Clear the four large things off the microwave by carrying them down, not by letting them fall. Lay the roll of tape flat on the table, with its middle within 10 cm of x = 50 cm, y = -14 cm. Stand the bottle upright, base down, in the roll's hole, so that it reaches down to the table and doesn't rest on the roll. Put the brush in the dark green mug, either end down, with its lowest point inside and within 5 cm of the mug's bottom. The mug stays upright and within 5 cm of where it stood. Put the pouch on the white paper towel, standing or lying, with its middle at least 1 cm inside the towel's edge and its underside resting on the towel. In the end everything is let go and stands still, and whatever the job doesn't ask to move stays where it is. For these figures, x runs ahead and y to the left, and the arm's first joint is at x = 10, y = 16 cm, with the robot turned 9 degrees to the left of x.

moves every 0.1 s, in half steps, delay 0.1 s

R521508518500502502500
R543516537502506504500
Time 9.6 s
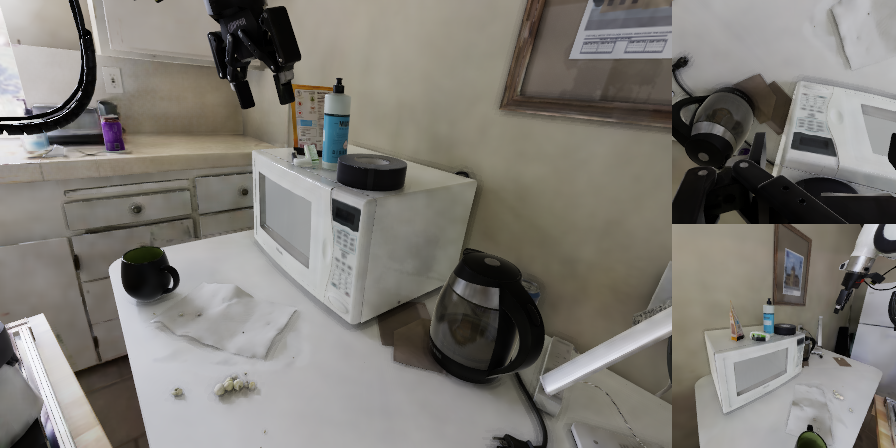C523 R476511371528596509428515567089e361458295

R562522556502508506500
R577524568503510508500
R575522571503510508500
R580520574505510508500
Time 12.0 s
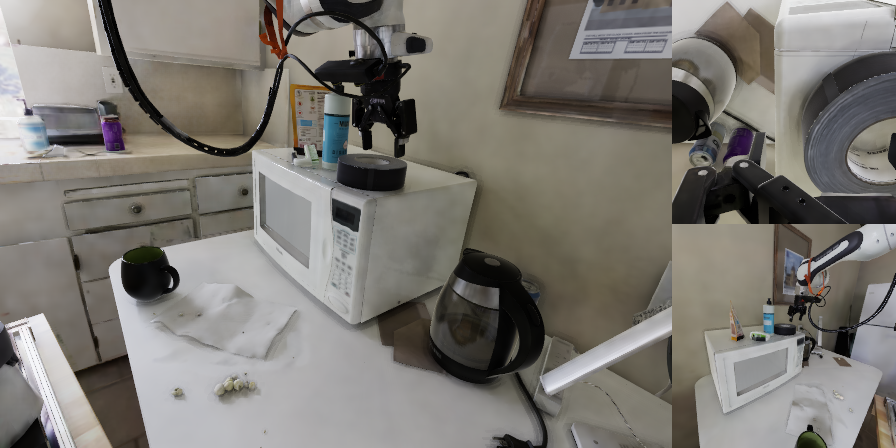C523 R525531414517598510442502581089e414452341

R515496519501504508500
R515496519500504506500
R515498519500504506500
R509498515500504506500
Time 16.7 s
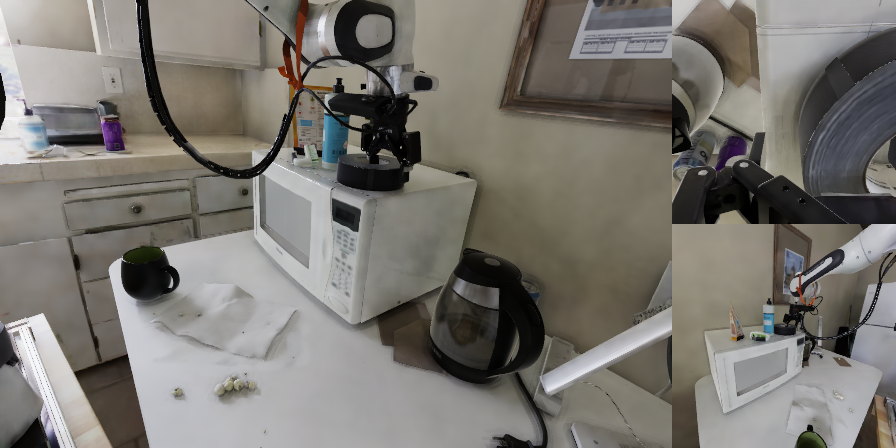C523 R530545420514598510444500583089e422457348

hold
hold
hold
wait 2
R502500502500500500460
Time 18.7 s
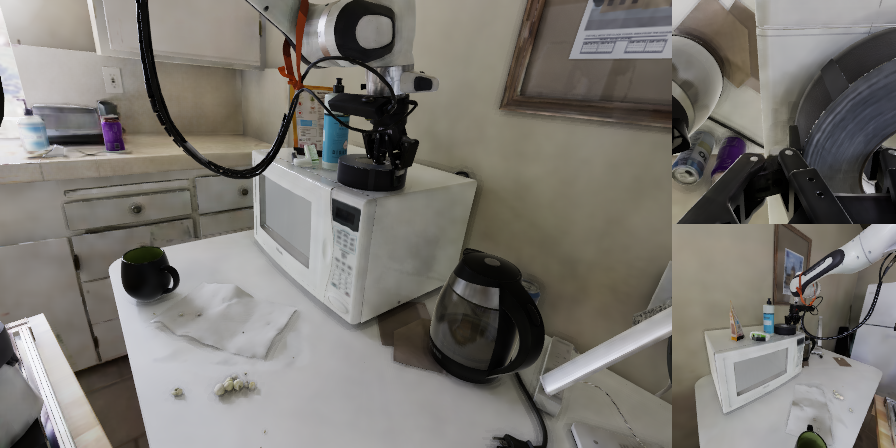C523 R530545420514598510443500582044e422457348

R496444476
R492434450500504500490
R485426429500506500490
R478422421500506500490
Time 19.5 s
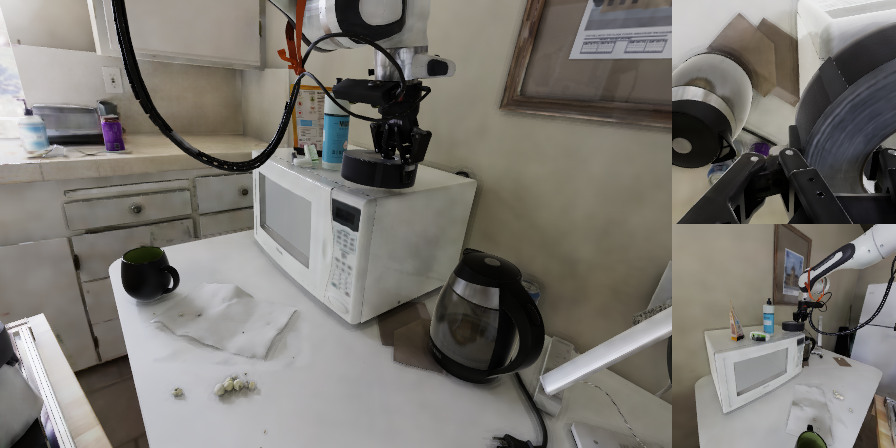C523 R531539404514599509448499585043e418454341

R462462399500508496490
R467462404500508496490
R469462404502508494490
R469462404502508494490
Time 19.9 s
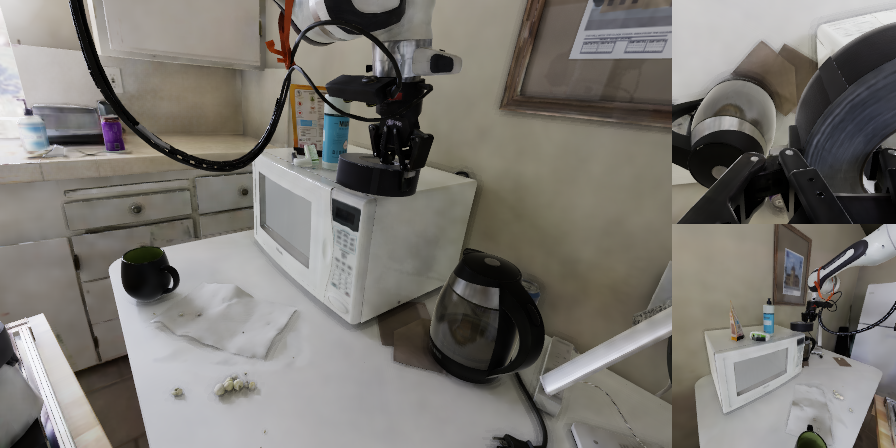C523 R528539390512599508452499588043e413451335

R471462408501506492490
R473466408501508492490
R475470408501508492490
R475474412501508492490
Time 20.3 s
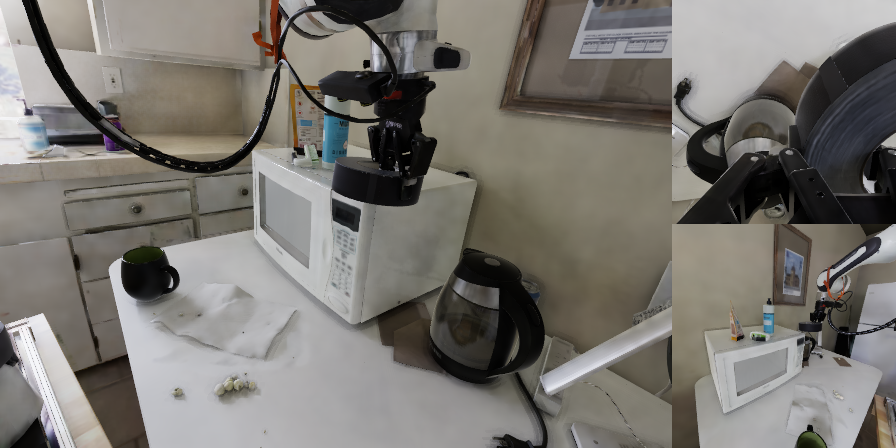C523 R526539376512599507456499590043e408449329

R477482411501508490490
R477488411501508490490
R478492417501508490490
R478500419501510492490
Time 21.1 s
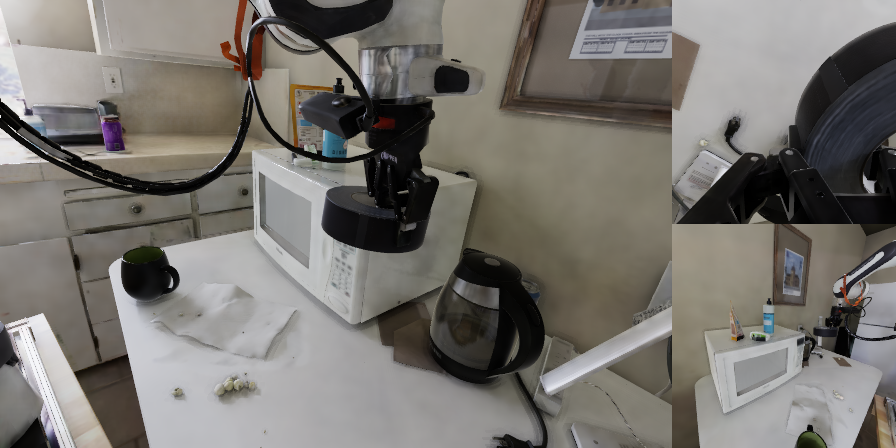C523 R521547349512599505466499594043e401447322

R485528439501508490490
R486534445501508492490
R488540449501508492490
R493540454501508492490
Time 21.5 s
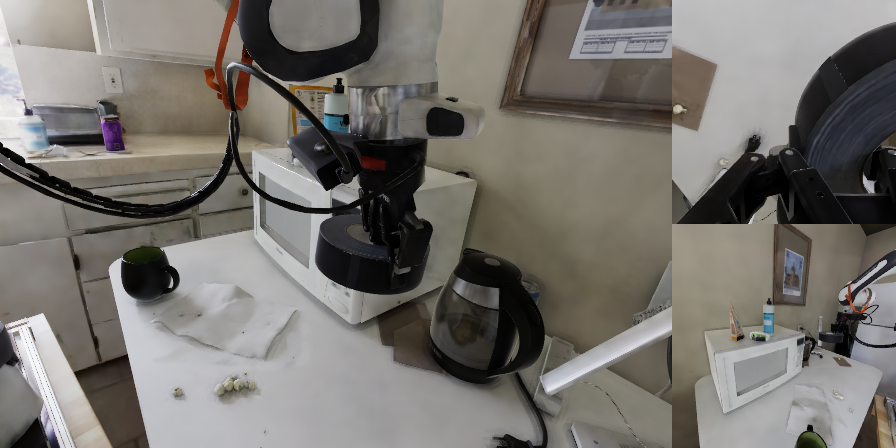C523 R519556339513599505471499596043e400447320

R497548460501508492490
R501556464499508492490
R504556470501508492490
R506560471501508492490
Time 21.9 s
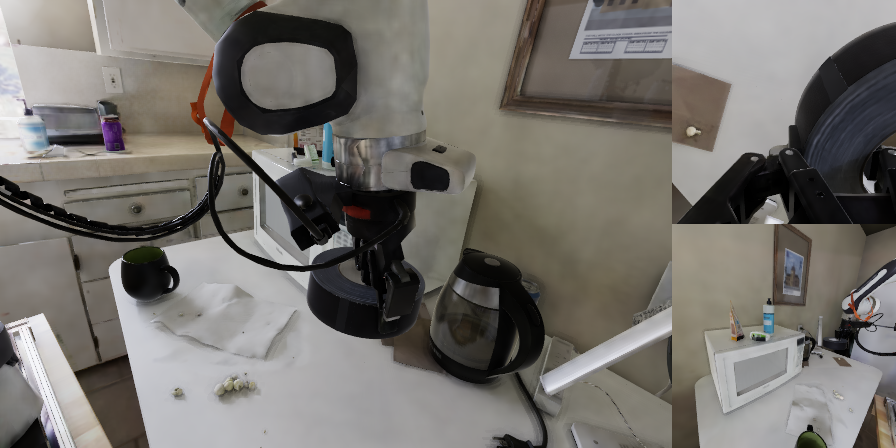C523 R517567331514599504476500597043e403448320

R508562473502508494490
R508558473502508494490
R510560473504508494490
R510562473504510494490
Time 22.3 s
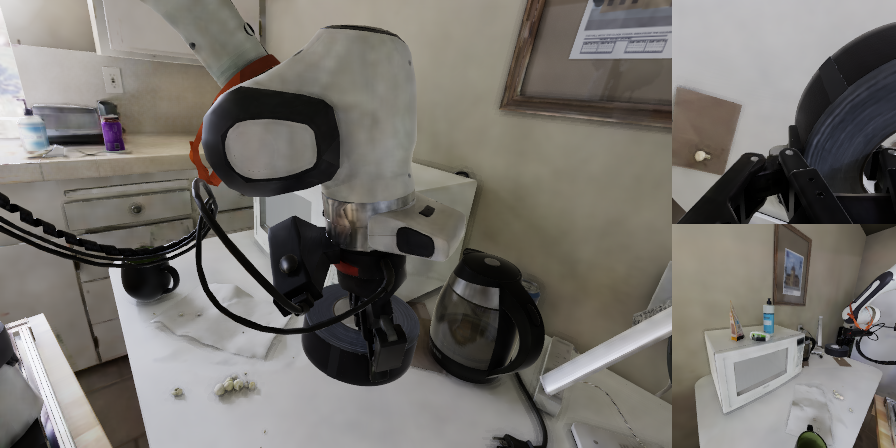C523 R515579326514599503480500598043e409449323

R512560473501508492490
R512562471501508492490
R512564471502508494490
R512562473502508494490
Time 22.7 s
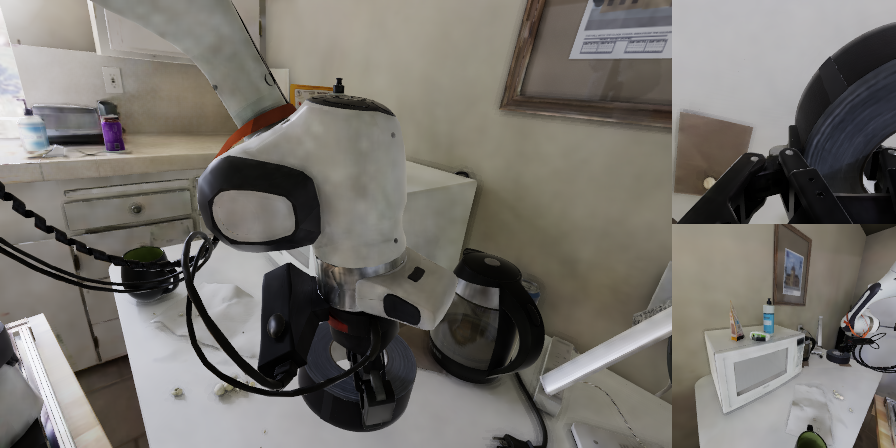C523 R515592320514599503485500599043e418452327

R514564475500508494490
R516568479500506494490
R519562483500506494490
R523558488502504494490
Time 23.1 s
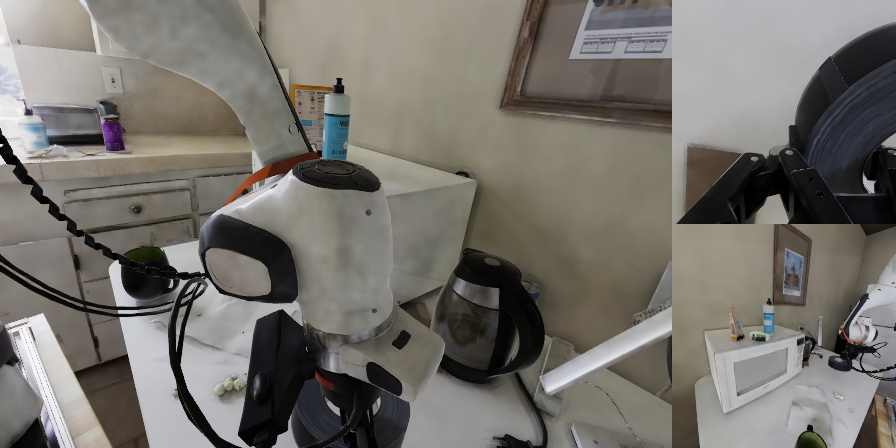C523 R512605315514599502490500600043e428456330

R528548494501502492490
R530536498501502492490
R532518502501500492490
R531510506501500492490
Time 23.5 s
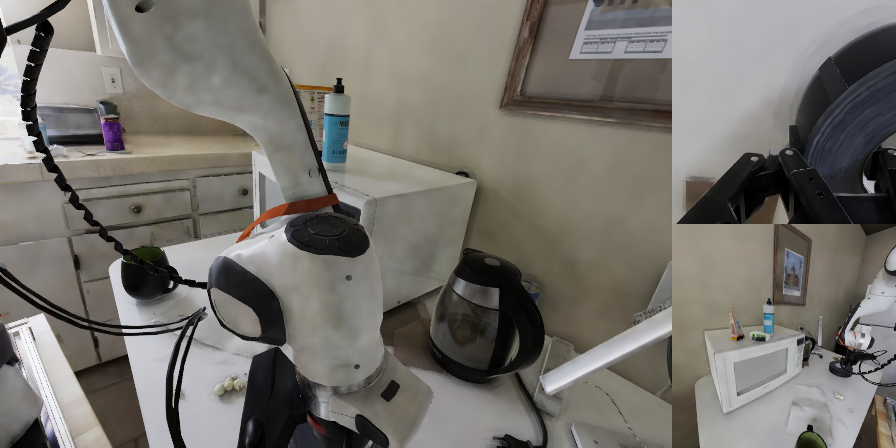C523 R512616312514599501492500600043e438462330

R531502510501500492490
R529500510501500492490
R529498510501498492490
R527496508501498492490
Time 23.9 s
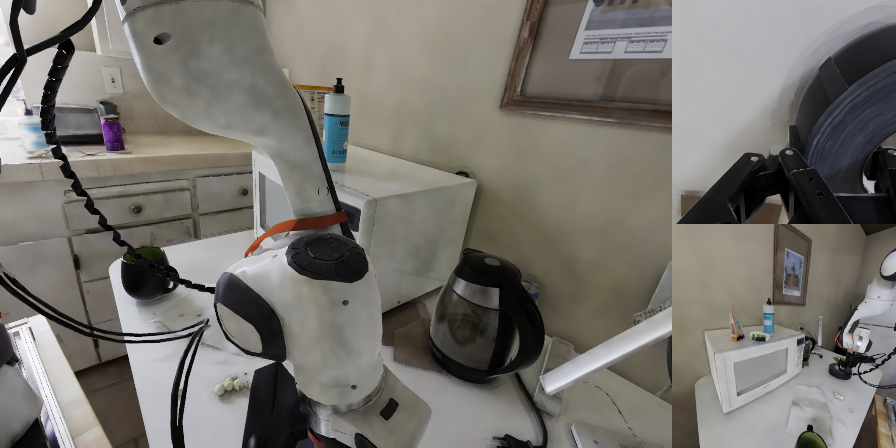C523 R512620312514599501493500600043e442465329

R527496508502500494490
R525496508502500494490
R523496508
R521494508
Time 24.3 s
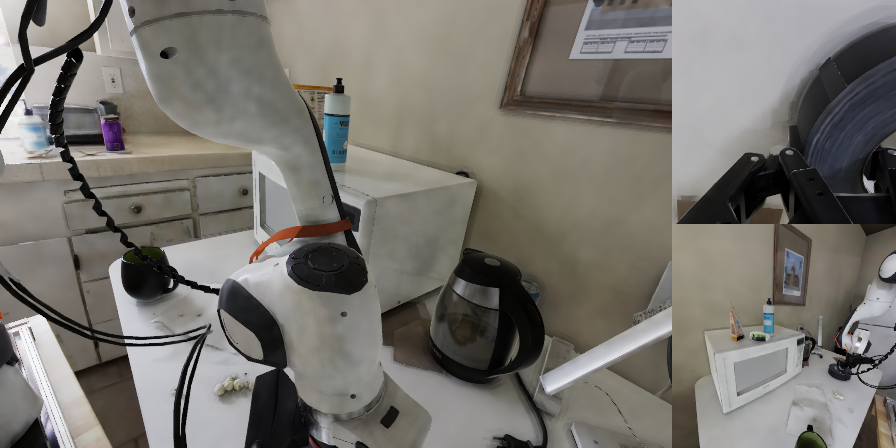C523 R513622312515599502493499600043e443466328

R521492508
R521490510
R519490511
R519490511
R519490511
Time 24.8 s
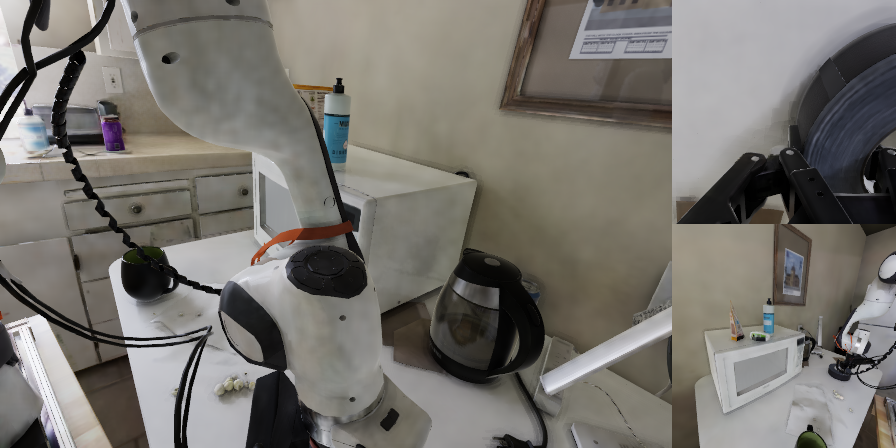C523 R513623312515599502493500600043e444467328

R517490509
R514490505
R508490501
R504490498
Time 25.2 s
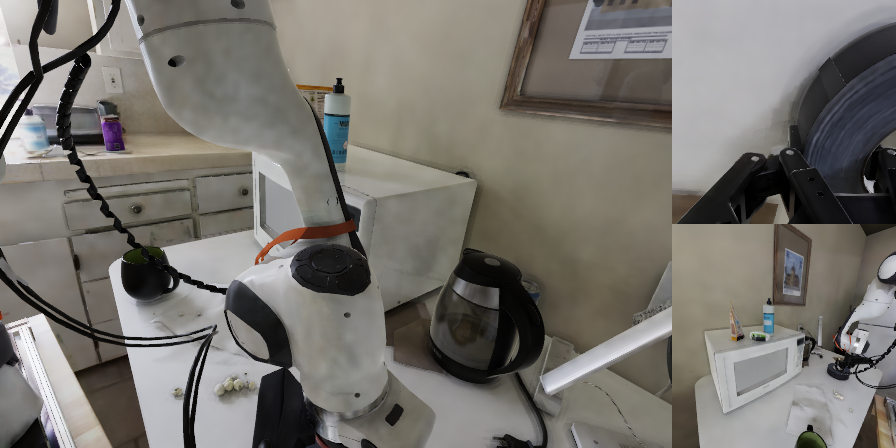C523 R515623313516599502492499600043e444467328

R500492498
R498492498
R498492500
R498492502
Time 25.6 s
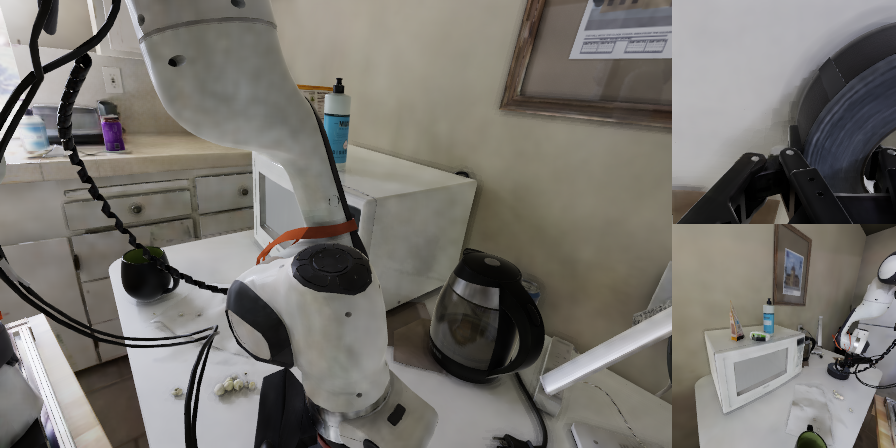C523 R516622313517599502492500600043e444467328

R498494502
R498494502
R498494502
R496494502
R496496502
R494498502
R492500501
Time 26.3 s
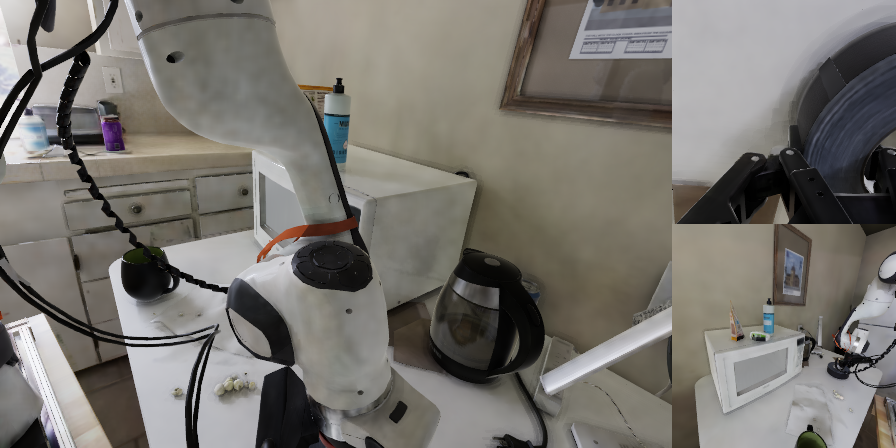C523 R516621313518598502492500600043e444467328

R492502501
R494500500
R498500502
hold
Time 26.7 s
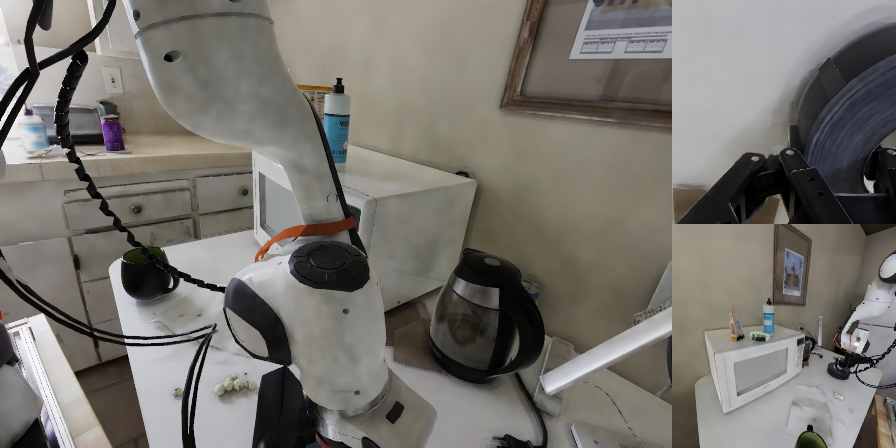C523 R515622313517599502492500600043e444467328

hold
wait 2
R500500502500500500523
R500500502500500500523
R500502500500500500523
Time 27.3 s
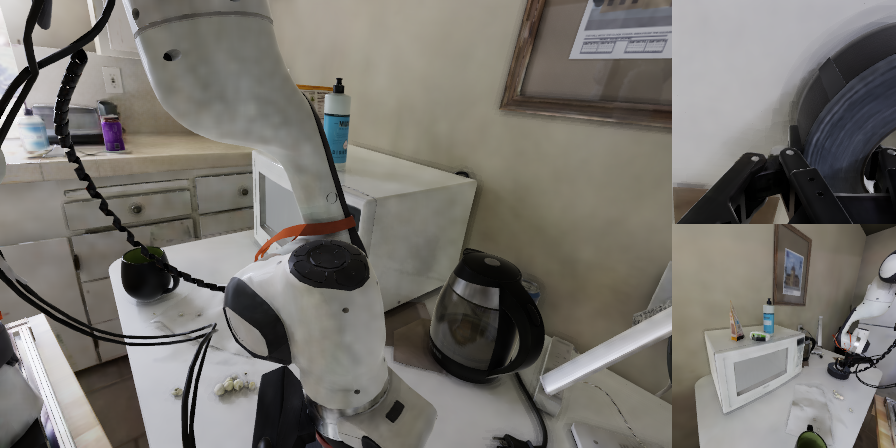C523 R516621313518598502492499600050e443466327

R498506500500500502516
R490516499498500504507
R486522499
R488520499
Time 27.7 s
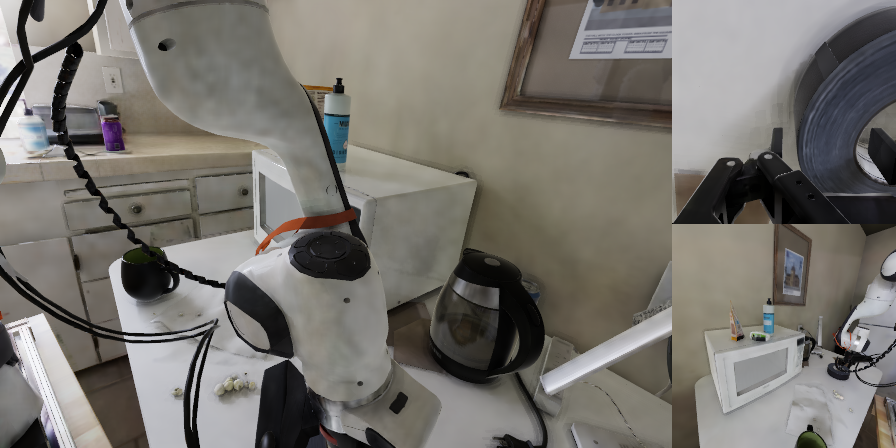C523 R516619314519598502492499600066e442465328

R496518496
R502514494
R504510496
R508504497
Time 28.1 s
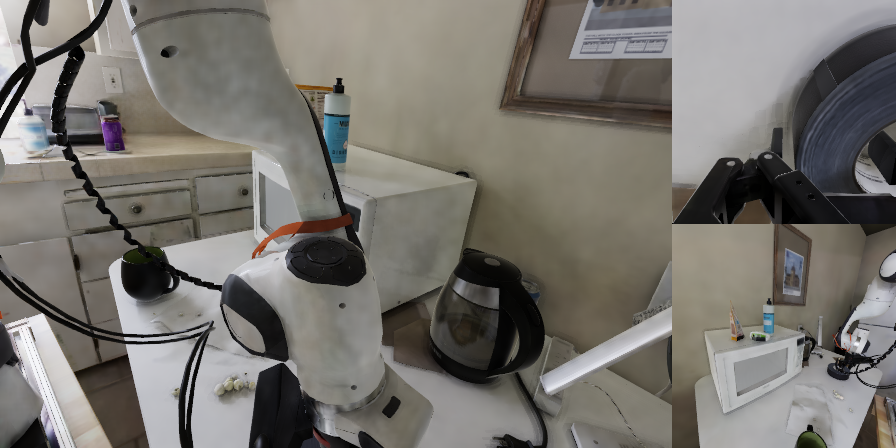C523 R514621313517599502492500600066e443466328

R510500499
R510466499
R506434500
R499396514502498498523
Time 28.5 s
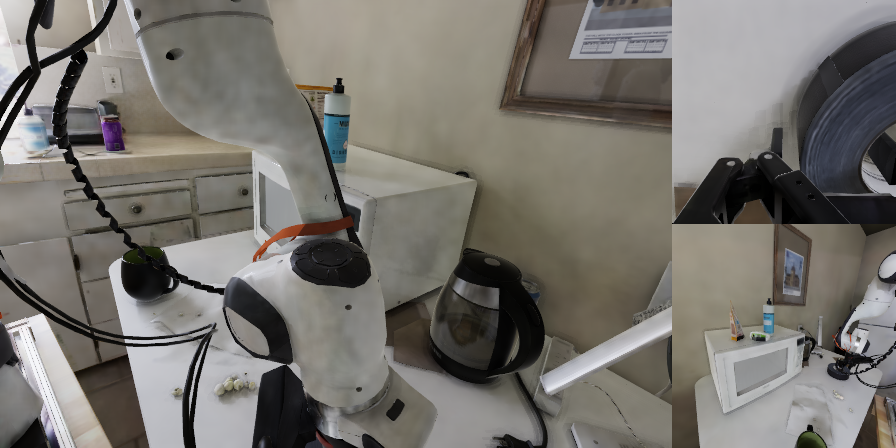C523 R516621312517599500492501600066e442466329

R492366533504496498523
R479358568506492498520
R465364593508490497510
R454376610508488497500
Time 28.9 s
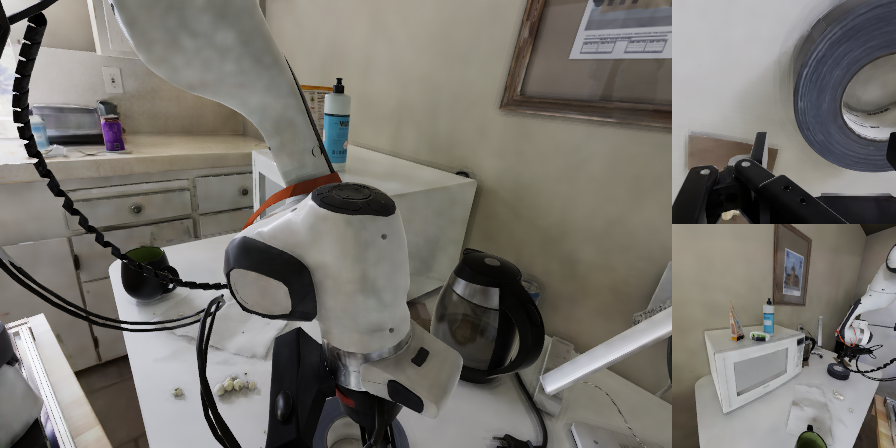C523 R519605316517598499489502599088e432459331

R450384614508486497500
R452388612508486497500
R454388608508486497500
R458386605508486497500
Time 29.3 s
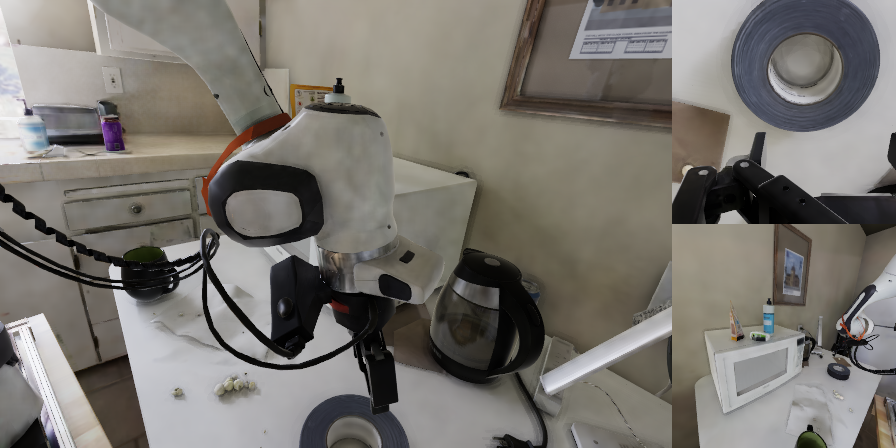C523 R516590332518598502483502598088e417451329

R460386605506484498500
R462386607506484498500
R464388609506484498500
R468386607504484498500
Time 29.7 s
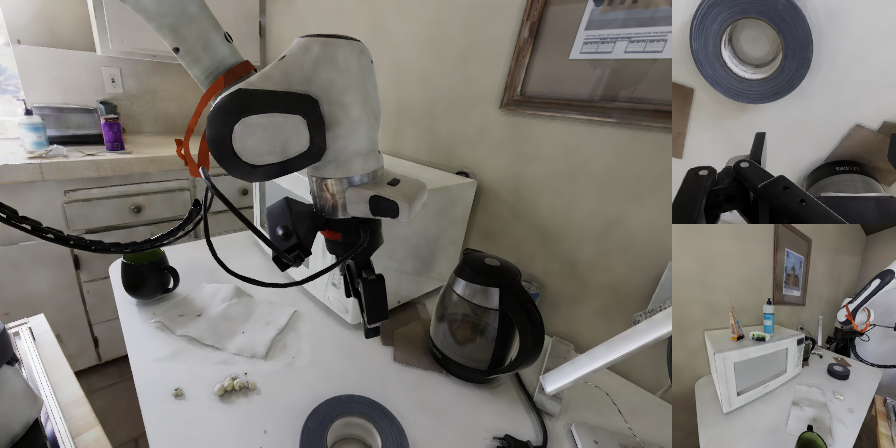C523 R513575347519598505476500597088e405448323

R472386604504482498500
R474386604502482498500
R476388604502482498500
R478390604502484498500
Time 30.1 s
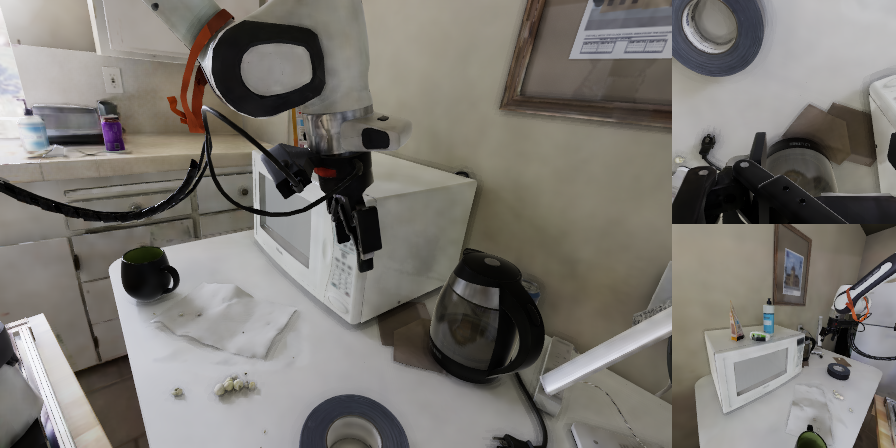C523 R510560363519598508468499595088e397447319

R478390604502484498500
R478392604502484498500
R478392606500482498500
R478392606502482498500
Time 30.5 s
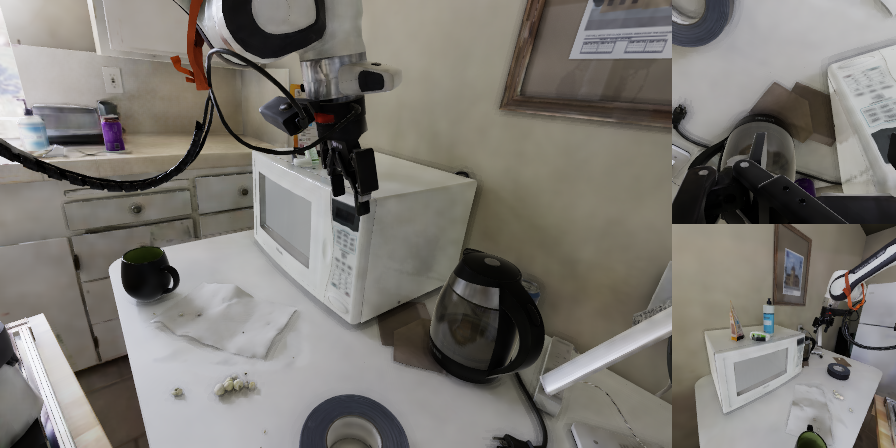C523 R508545378520597510461499592088e393447318

R478392608502482498500
R478392608502484500500
R478394610502484500500
R478396614502482500500
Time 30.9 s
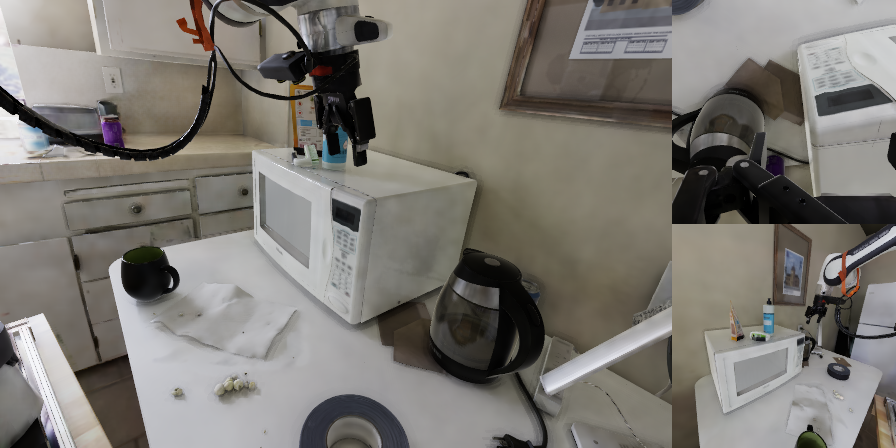C523 R506529392521597511453500588088e392447319

R481400620502482502500
R483406624502482502500
R485410627502482502500
R486414631502482504500
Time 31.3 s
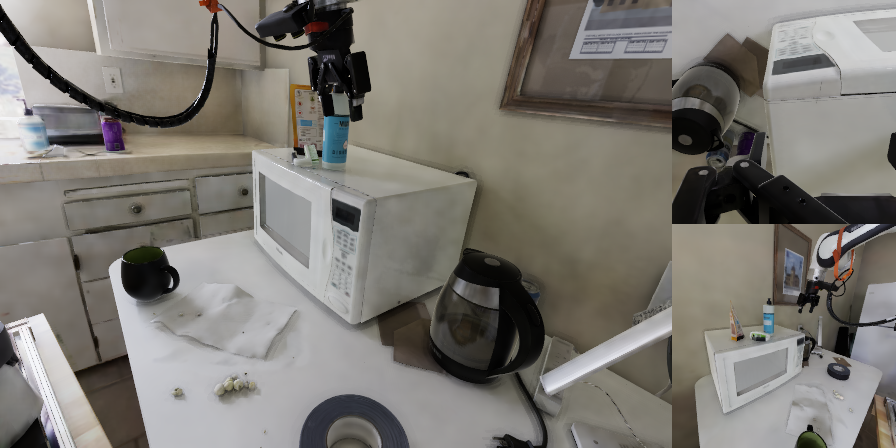C523 R503514407522597513447501585088e394447323

R484416636502482504500
R486428629504482504500
R485438623504484504500
R486448611502486504500
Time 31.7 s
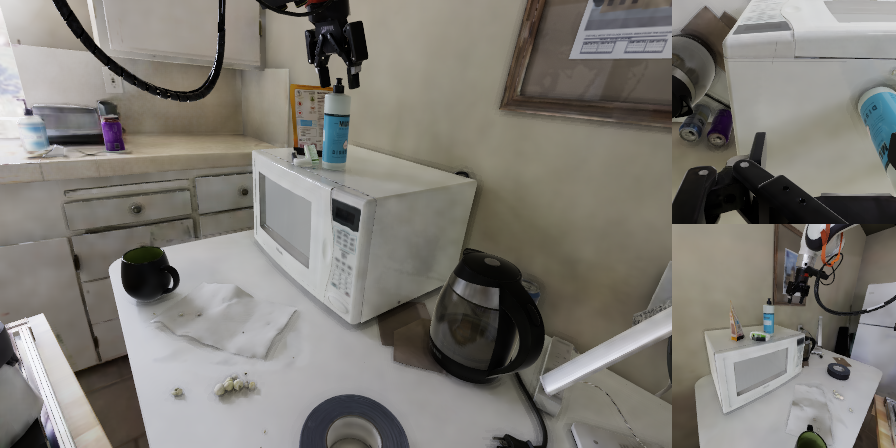C523 R501502423522596515440501580088e399447330

R486456609502486504500
R486462605502486504500
R485468599502486504500
R486476585502488504500
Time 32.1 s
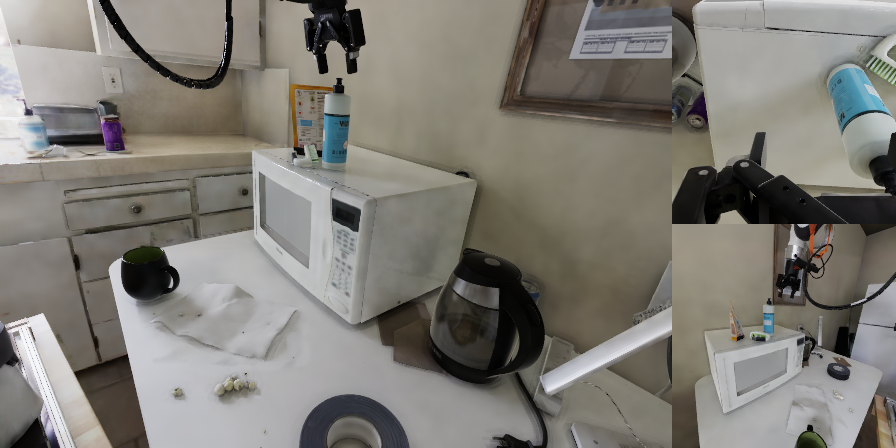C523 R500495437522596516436502576088e404449338

R487482573504490504500
R489488563504490504500
R488492555504492506500
R486494549502492506500
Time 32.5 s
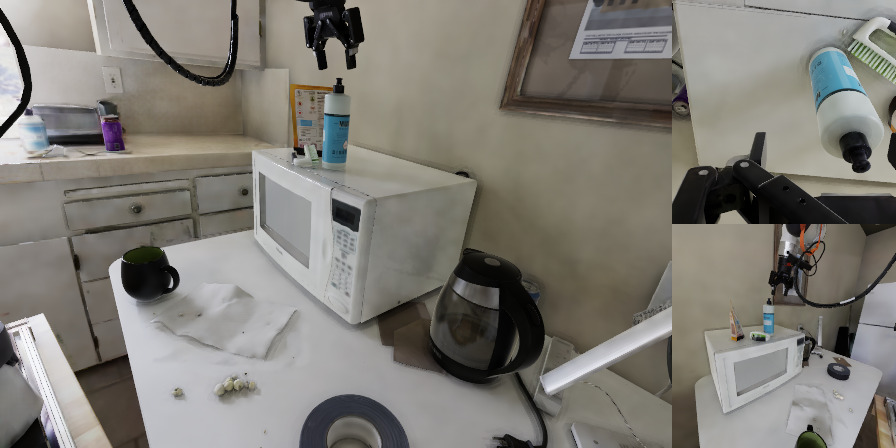C523 R499494444522596517434502575088e407451343

R483494545502492506500
R483494543502492506500
R483494541504492504500
R485494541504494504500
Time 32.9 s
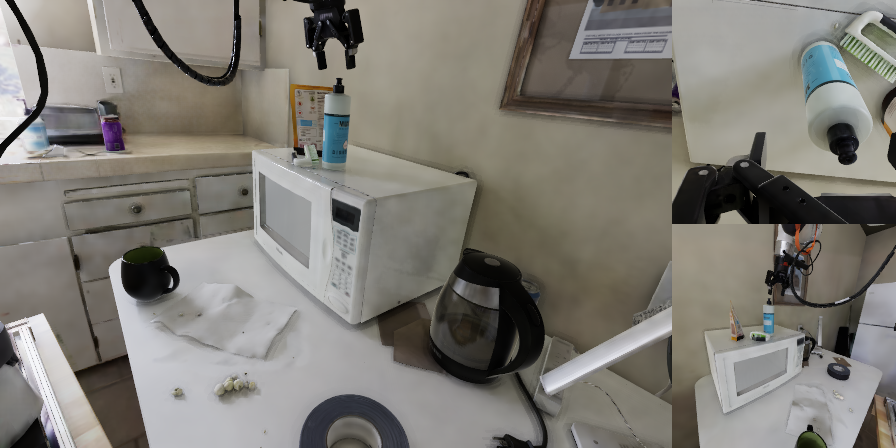C523 R499493448522596517432502574088e409452345

R485494537504494504500
R486496531504494504500
R486496525502494506500
R485496519502496506500
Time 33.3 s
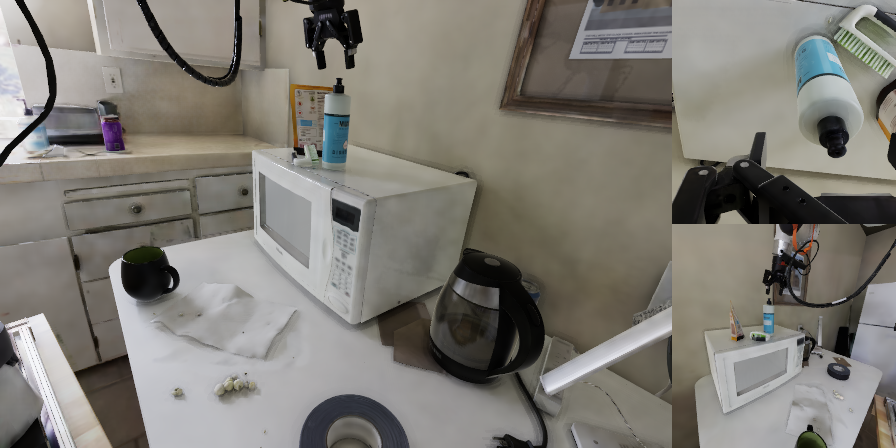C523 R499493451522596518432502573088e409452347

R485496519502496506500
R485496519504496504500
R485496517504494504500
R487498515504496504500
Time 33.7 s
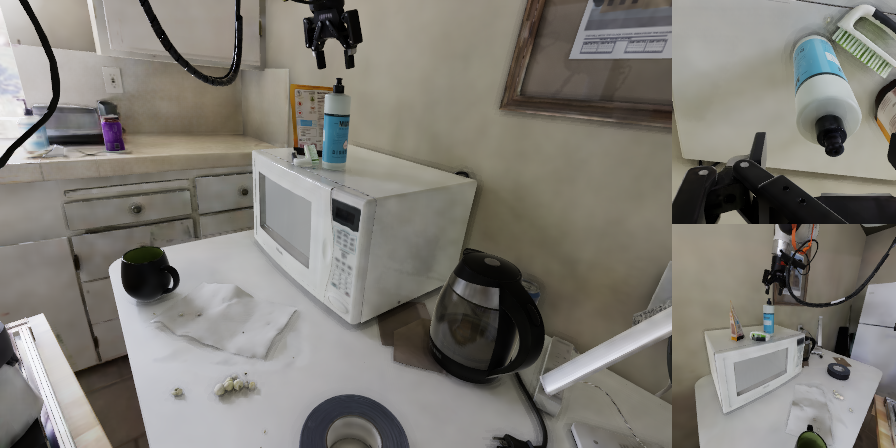C523 R498493451521596518432502573088e410453348

R493498511
R500500504
hold
R504500498
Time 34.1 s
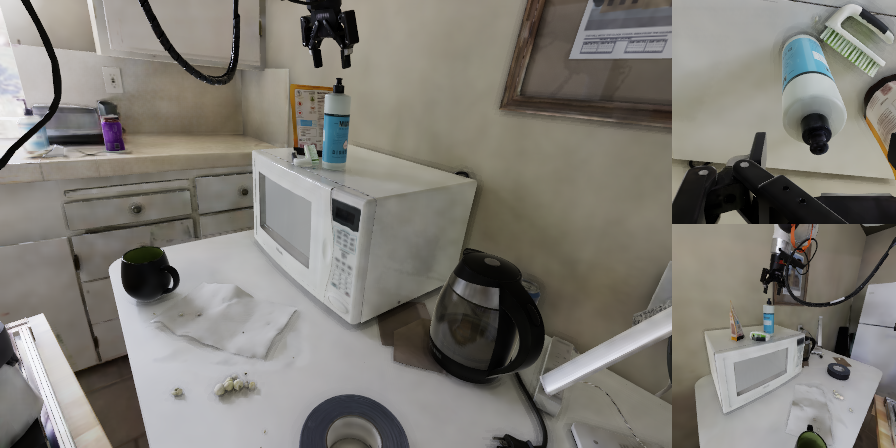C523 R497493453520596519431500573088e410453348

hold
hold
hold
hold
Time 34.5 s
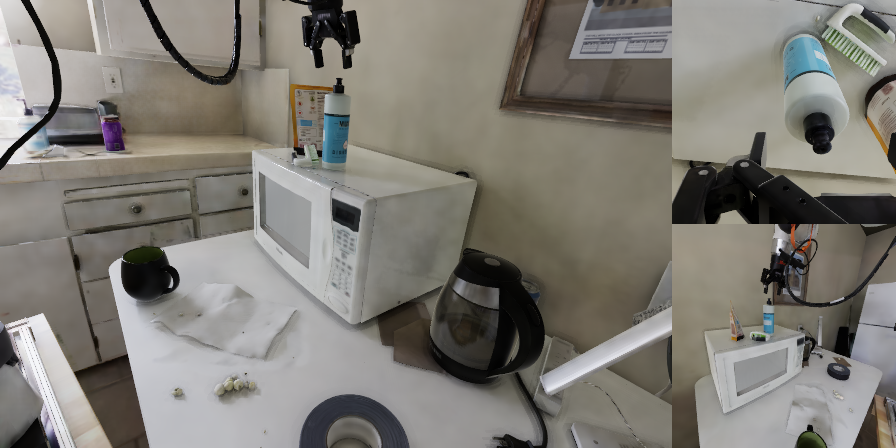C523 R497493453520596519431500572088e410453348

R504520506
R511540513
R515556517
R520566521
